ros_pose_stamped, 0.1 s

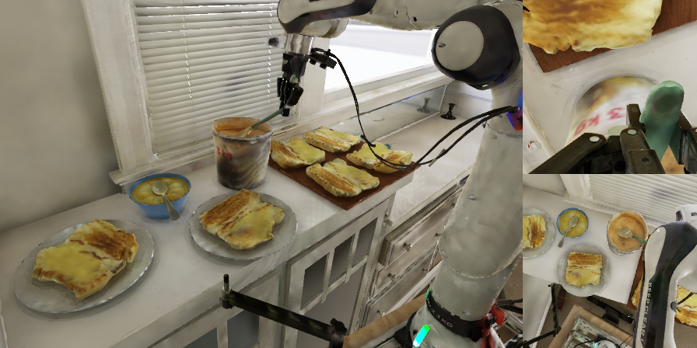R 587 96 207, 2 16 -99, -99 14 1, 21. Camera -224 604 543, 76 -41 -50, -46 -89 2
pose: {position: {x: 0.5874, y: 0.0958, z: 0.2069}, orientation: {x: -0.654, y: 0.752, z: 0.056, w: 0.060}}
gripper: {position: 0.0211}

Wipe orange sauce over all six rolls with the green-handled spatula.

pose: {position: {x: 0.5902, y: 0.0934, z: 0.2014}, orientation: {x: -0.651, y: 0.755, z: 0.051, w: 0.058}}
gripper: {position: 0.0000}
